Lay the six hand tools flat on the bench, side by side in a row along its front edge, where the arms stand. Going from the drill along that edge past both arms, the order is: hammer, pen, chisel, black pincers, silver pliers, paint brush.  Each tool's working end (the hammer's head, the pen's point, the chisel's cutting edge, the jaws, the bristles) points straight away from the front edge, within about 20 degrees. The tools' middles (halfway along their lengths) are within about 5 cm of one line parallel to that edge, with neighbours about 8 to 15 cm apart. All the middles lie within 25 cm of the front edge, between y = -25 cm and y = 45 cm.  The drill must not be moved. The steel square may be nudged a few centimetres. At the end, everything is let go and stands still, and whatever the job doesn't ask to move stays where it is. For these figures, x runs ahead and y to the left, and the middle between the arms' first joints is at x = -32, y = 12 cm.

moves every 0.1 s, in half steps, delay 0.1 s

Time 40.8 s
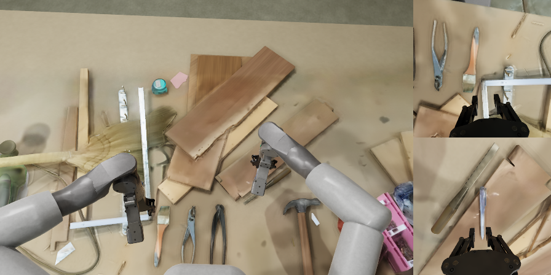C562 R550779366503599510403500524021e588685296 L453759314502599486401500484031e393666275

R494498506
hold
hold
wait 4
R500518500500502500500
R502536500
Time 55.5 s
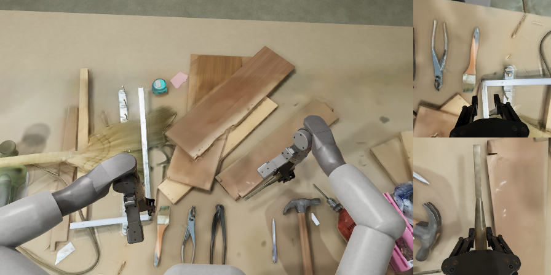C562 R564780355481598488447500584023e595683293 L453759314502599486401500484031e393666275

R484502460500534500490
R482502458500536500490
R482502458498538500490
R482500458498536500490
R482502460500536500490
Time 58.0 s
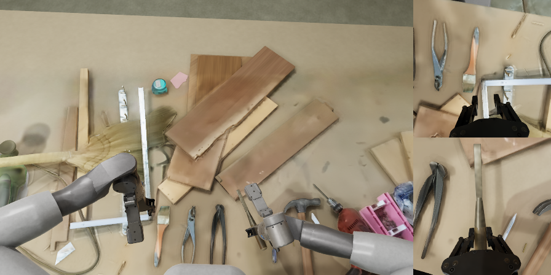C562 R541780309492597522594500533023e619692271 L453759314502599486401500484031e393666275

R478510454498534500490
R478512454498532500490
R480520458498524500490
R482524466498516500490
R488524474498512500490
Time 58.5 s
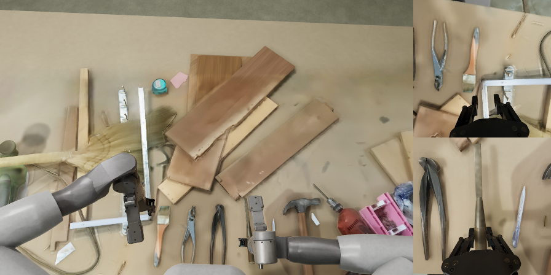C562 R537783300499597523600500505023e615697276 L453759314502599486401500484031e393666275

R492524480
R496522484e490500512
R498520488498502500490e490496512
R500516494
R500514496
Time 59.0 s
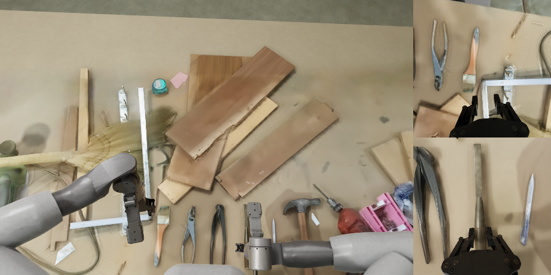C562 R535787297499597522600501500023e612699279 L453759314502599486401500484031e393666275

R500514496
R500518494
R500514494
R500508494498500498516
R500504496500500498516
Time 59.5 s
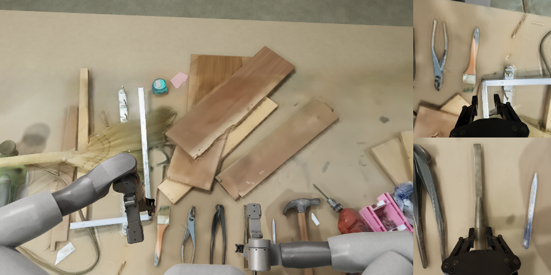C562 R535790297500597522600501500023e612700279 L453759314502599486401500484031e393666275

R500504496500500500514
R502504496
R502504494
R502502496
R500502496
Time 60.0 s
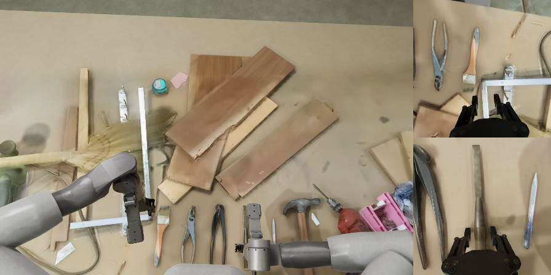C562 R535790297500597523600500499038e612700279 L453759314502599486401500484031e393666275

hold
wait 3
R504478506
R508456510
R516442528506500500500
R522442536508498500500
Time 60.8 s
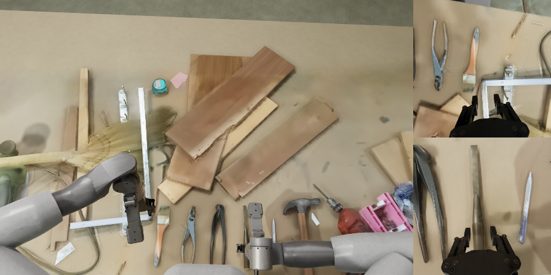C562 R537786297500598521600500500038e613697277 L453759314502599486401500484031e393666275

R528452540508498500500
R530460542510500500500
R528466540508500502500
R528466538508498502500
R530466540508500500500
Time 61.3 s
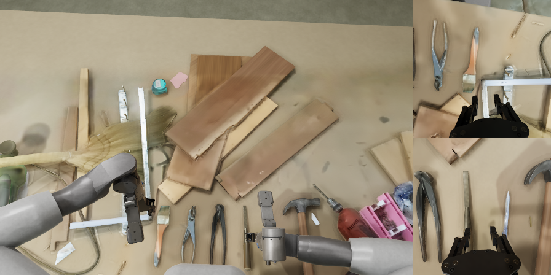C562 R544776305499596527600500502038e620691270 L453759314502599486401500484031e393666275

R530466540508500500500
R528466540508500500500
R530466540508500500500
R528466540506500502500
R528466540506500502500
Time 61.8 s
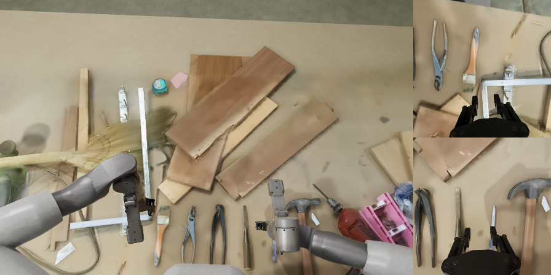C562 R550770312499595532600499504038e624688263 L453759314502599486401500484031e393666275

R524472534506502502500e508482480
R520476528506502500500e506482484
R514486516
R504494508
R500496504
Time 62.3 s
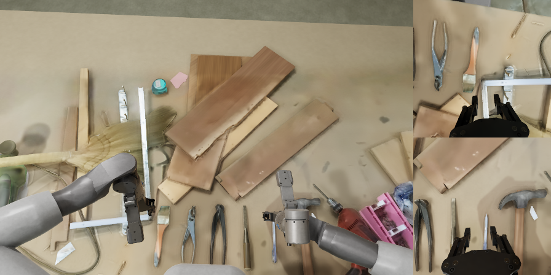C562 R555764319499594535600500504038e626686259 L453759314502599486401500484031e393666275

hold
Re500490498
Re500488498
Re500488498
Re500488498
Re500488500
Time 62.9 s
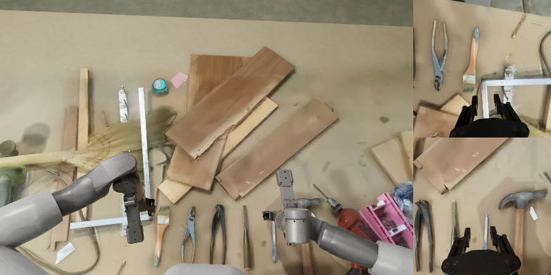C562 R555764319499594535600500503038e626687259 L453759314502599486401500484031e393666275

Re500488500
Re500488500
Re500488500
Re500488500
Re500488500
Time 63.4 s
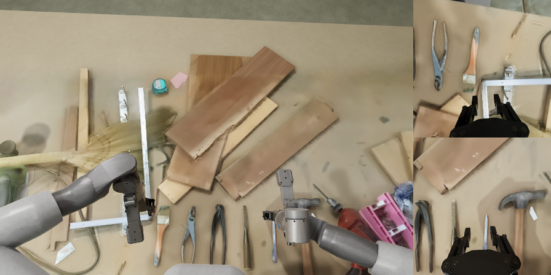C562 R555764319499594535600500503038e626687259 L453759314502599486401500484031e393666275

Re500488500
Re500488500
Re500488500
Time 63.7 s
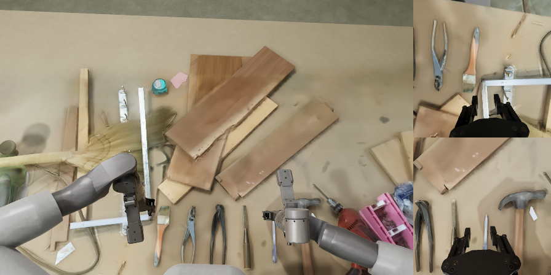C562 R555764319499594535600500503038e626687259 L453759314502599486401500484031e393666275

done
